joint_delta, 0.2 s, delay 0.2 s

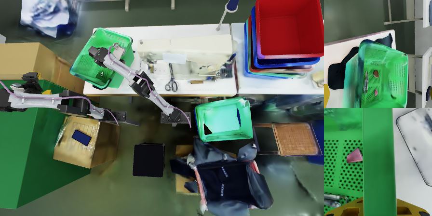R joints 55 136 137 -80 28 78, 344 135 156, 49 -13 -86, -40 -91 -9, 11. L joints 90 82 95 -89 53 -4, 132 481 326, 80 14 -58, 59 -12 80, 93. Camera -116 -205 952, 19 8 -98, 3 -100 -7

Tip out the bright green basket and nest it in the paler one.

R500475518510506514489
